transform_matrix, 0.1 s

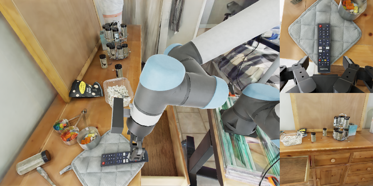R 469 319 120, 24 9 -97, 33 -95 0, 72. Camera 391 513 539, 17 -71 -69, -97 -24 0
matrix: 0.914 0.325 0.244 0.469 0.313 -0.946 0.088 0.319 0.260 -0.004 -0.966 0.120; gripper: 0.072

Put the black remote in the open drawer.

matrix: 0.908 0.344 0.240 0.469 0.331 -0.939 0.093 0.324 0.257 -0.005 -0.966 0.115
